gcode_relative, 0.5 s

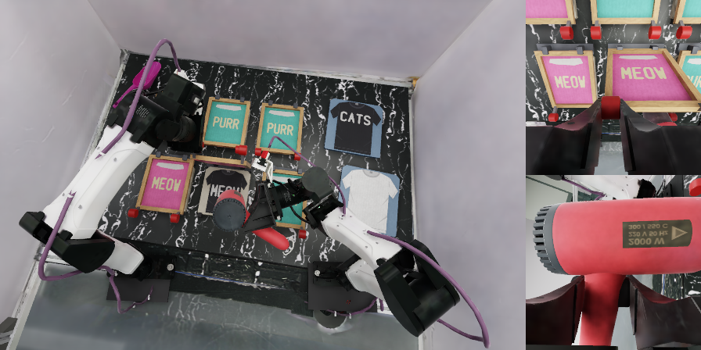R 117 -6 218, -34 94 -1, 33 11 -94, 54. L 309 140 227, 40 -3 -92, -8 -100 0, 20. Camera 38 -43 856, 30 0 -95, 4 -100 1

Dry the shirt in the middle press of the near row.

T1 G91 G1 X-10.4 Y12.3 Z0.1 A1.4 B-3.0 C0.3 S34.5
T2 G91 G1 X-0.3 Y0.0 Z0.0 A0.0 B0.1 C0.0 S17.4
